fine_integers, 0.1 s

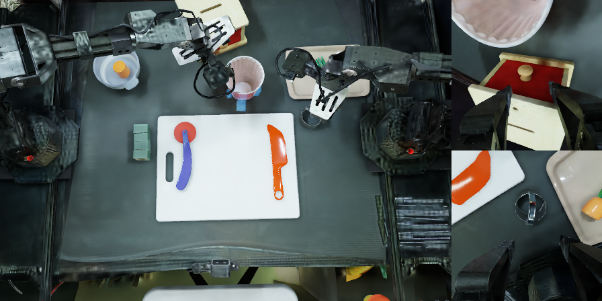R 58 -250 133, 0 0 -100, 88 -47 0, 50. L 225 1 112, 31 -29 -91, -34 86 -39, 43. Camera -223 -18 982, 20 0 -98, -2 -100 0
5753,-25021,13323,-26963,-16100,-90,4962,22513,65,11183,-5872,27849,-5206,4346

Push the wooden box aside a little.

5721,-25009,12861,-27085,-15877,-70,5064,22866,-166,10584,-5881,27849,-5208,4353
